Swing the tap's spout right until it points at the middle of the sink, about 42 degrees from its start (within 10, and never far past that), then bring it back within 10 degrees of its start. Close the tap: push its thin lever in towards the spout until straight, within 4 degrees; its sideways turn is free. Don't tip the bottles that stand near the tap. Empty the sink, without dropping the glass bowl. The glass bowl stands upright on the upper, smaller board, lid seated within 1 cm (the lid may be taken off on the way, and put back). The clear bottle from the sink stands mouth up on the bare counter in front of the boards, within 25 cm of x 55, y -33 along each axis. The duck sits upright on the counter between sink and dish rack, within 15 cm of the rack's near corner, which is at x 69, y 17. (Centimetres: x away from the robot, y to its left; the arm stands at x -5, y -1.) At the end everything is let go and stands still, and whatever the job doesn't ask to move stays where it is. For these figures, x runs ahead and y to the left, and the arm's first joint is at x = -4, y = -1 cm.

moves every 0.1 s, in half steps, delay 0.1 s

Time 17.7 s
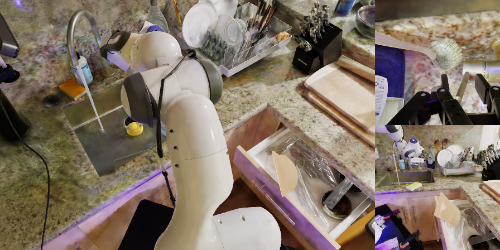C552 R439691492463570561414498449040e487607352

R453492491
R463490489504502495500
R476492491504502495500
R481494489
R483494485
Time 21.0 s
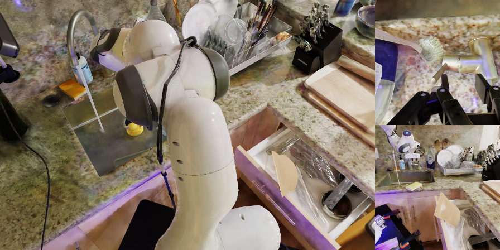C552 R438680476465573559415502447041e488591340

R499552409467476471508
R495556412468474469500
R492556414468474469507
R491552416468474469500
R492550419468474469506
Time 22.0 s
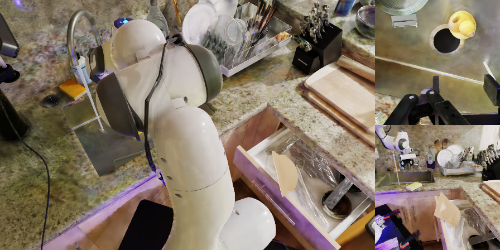C552 R438700443487598515439504421061e483586333

R482566467481480480500
R482580483484484483500
R483590494487486485500
R480584504492490489500
R480586510494492493500
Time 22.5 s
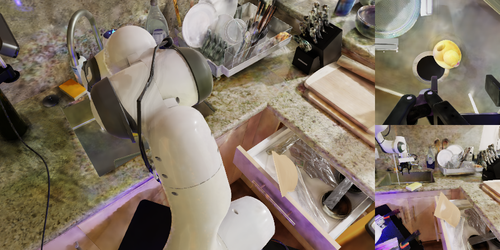C552 R439712433498600502447501415064e480590335

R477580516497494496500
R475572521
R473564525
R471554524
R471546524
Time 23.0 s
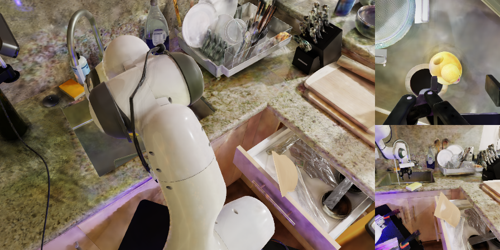C552 R439725431502600499449500414064e477596339

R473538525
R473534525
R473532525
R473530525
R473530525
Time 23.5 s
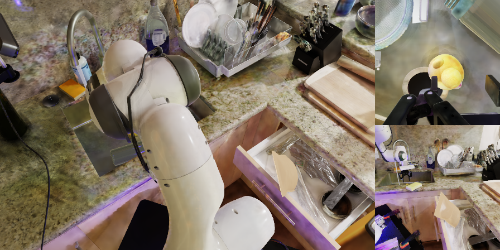C552 R439730431503600499449501414064e475599341

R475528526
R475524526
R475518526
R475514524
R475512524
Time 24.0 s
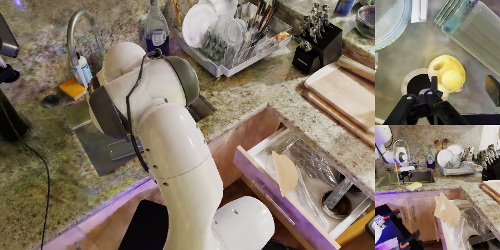C552 R439733432503600499449501414064e475600342

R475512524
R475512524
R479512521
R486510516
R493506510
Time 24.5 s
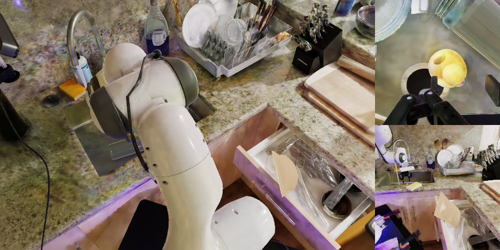C552 R437734434501600500450501414064e474602343

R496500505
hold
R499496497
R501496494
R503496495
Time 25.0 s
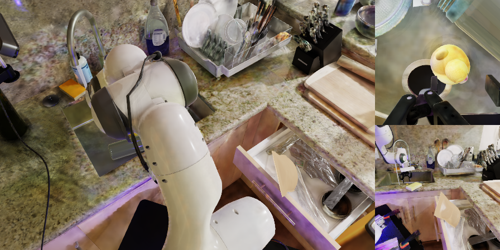C552 R436735435501600501450501413064e474603344

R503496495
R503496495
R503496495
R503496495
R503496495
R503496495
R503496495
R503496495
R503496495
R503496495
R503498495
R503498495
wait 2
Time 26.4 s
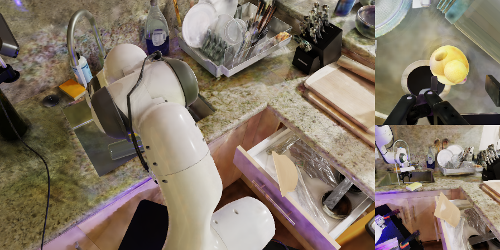C552 R436734435501600500450501413064e474603344

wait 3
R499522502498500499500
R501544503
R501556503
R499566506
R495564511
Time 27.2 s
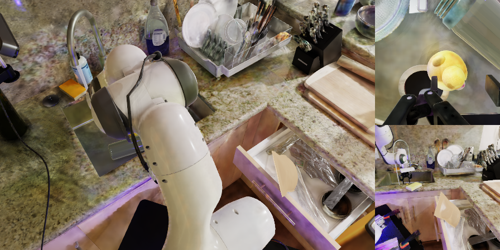C552 R437737433502600499450500413064e474604344

R491560518
R488544521
R486532524
R487522527505500504460
R487518527505500504460
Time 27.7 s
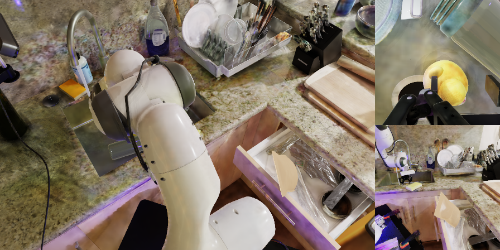C552 R438743431503600498450499413062e473607346

R488518525505500504460
R486518524503500504460
R489518519503500504460
R491516514502500501470
R494516508502500501477
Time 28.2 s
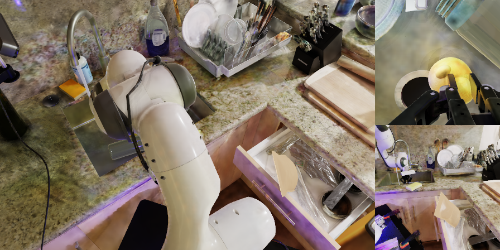C552 R437743434501600499450500413023e474608347

R495514506502500501477
R495514506502500501477
R495514506
R495516506
R495516506
R495516506
R495490506
R495466506
R495430506
R498398504
R503384495
R509378486
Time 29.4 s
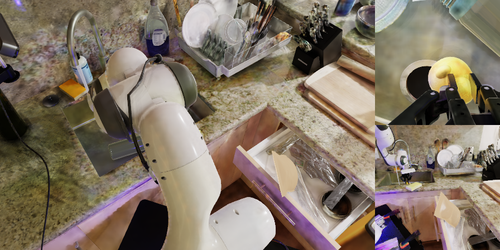C552 R435737437499600501450501413023e474606346

R514410480
R516444475495500496490
R520474472496500494490
R520490472496500494490
R519492474496500494490
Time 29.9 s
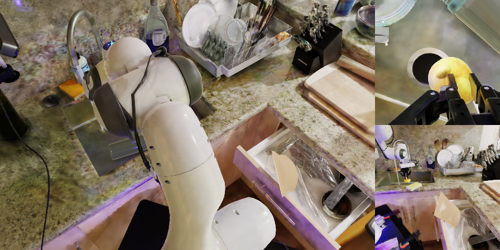C552 R434725438498600501450500413023e477600342

R516488476496500494490
R513486482
R509484486
R504486491
R501494494
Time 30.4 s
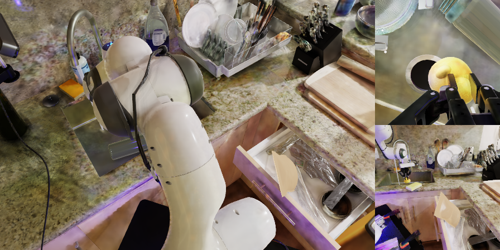C552 R436725435501600499451500413023e477598342

hold
R499504502
R498506504
R497504505
R497504505
R497504505
R497504505
R497504505
R497504505
R497504505
R497504505
R497504505
R497504505
R497502505
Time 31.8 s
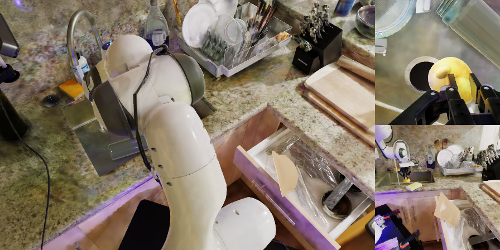C552 R436724434501600499450499413023e477597341

R497502505
hold
hold
hold
hold
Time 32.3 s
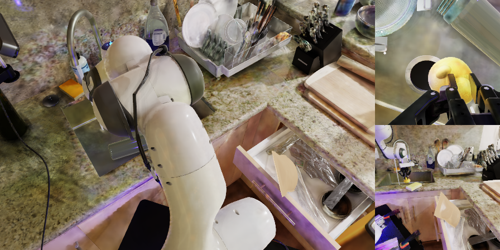C552 R436724435501600499450500413023e477598341

hold
R509470500
R516444499
R528398498
R541360493
R558336490498504499490
R570330489497508501490
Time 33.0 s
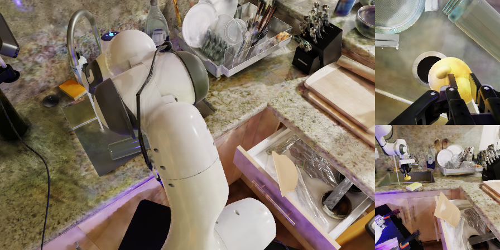C552 R438713437501600500450501413023e480594339

R583362488497516501490
R590400487497522501490
R595432487498528499490
R596464490496534500490
R596482492496538500490
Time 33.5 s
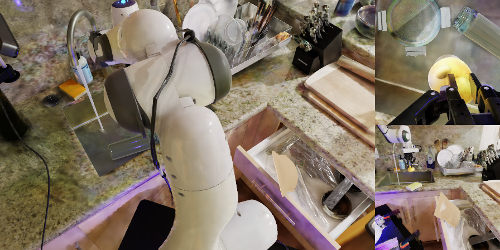C552 R452691441501600501440501420022e488585333

R586490492497534501490
R585494494496536503490
R585494494496538503490
R574492493498536504490
R578492495497538505490
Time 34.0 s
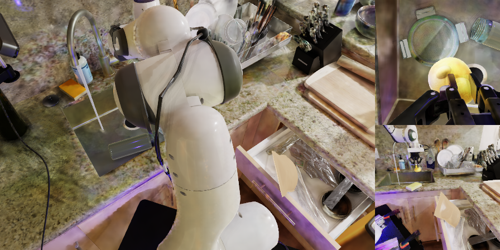C552 R470690445503600500423502436022e492584333

R580494496497540505490
R571494496497538507490
R572496497498540508490
R573498499498540508490
R566498500498538508490
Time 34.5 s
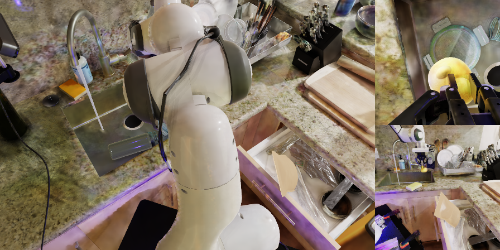C552 R486690448504600500411503455022e496584334

R569500504497538507490
R574502508497540507490
R565502508497538507490
R568502515498538508490
R573502519498540508490
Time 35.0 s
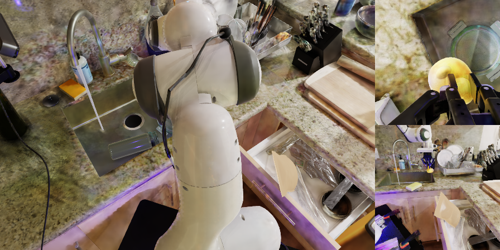C552 R502690450503600500403503478022e499584336

R564502519498538508490
R569502522497538505490
R571504523497540505490
R564504524499538506490
R552522520498532508490
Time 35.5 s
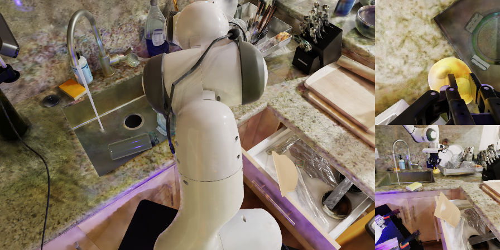C552 R517690453503600500400503501022e503587339

R541536517498526508490
R529546514498522508490
R515548511499514506490
R502544510499508506490
R495536511502504505490
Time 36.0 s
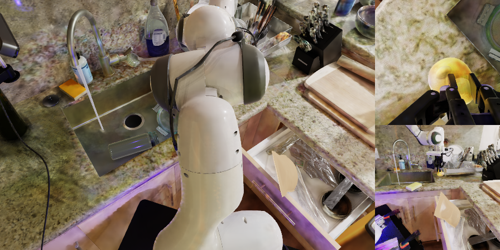C552 R526696454502600498401502515022e505591343

R493528510504504506490
R491520509504504506490
R491518509504504506490
R490518506504502506490
R490518506504502506490
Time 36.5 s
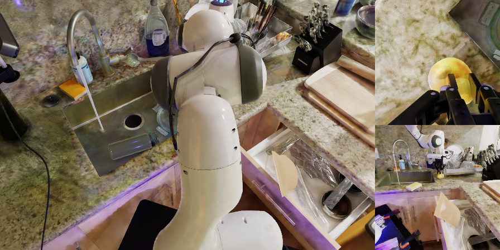C552 R526701455503600497401503516022e505593346

R490518506504502506490
R488514506504502506490
R489510504503502508490
R489506504503502508490
R489506504503502508490
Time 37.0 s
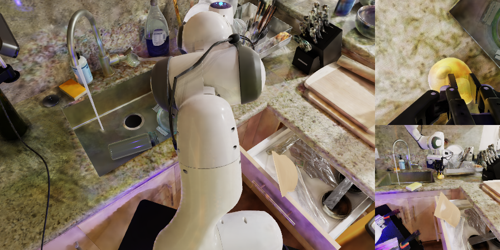C552 R526703455503600497401503515022e504594346

R489506504503502508490
R489506504503502508490
R489506504504502506490
R489506504
R493506501
R494504499
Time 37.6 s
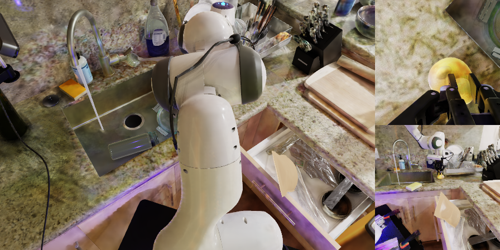C552 R526703456500600499402501518022e505594346

R495504497
R495504497
R495504497499498502540
R495504497499498502540
R495504497499498502539
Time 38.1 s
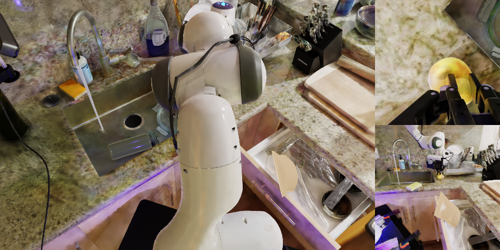C552 R525703456500600499402500518027e505594346

R502504496500498500529
R508500497501498498520
R510496498501498498510
R508494497
R506494496
